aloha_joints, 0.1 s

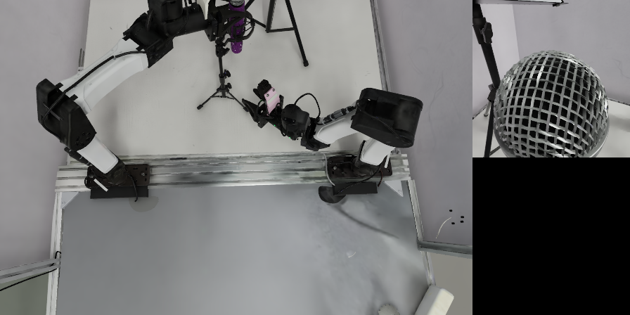R joints 68 100 25 63 23 11, 218 -44 132, 70 68 -21, -68 73 10, 46. L joints -41 98 85 2 27 1, 351 -4 361, 36 -91 -19, -92 -38 5, 41. Camera -167 13 990, 22 0 -98, -4 -100 0
[-0.714, 1.705, 1.481, 0.030, 0.471, 0.023, 0.43, 1.181, 1.741, 0.436, 1.093, 0.397, 0.187, 0.49]

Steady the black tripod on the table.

[-0.714, 1.705, 1.481, 0.030, 0.471, 0.023, 0.41, 1.182, 1.854, 0.530, 1.141, 0.401, 0.115, 0.43]
